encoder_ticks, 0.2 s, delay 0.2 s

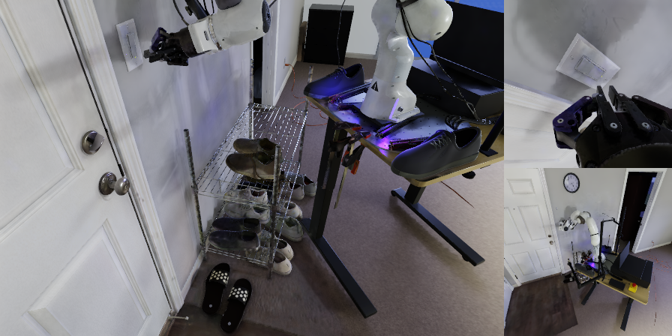R joints 6 24 -14 -103 -123 155 16, 785 -123 310, 82 -48 -32, -52 -36 -77, 17. Camera 827 752 570, -29 -73 -62, -93 37 0
2119,2325,1893,873,649,3808,2228,17

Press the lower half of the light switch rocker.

2151,2229,1892,763,662,3772,2215,76
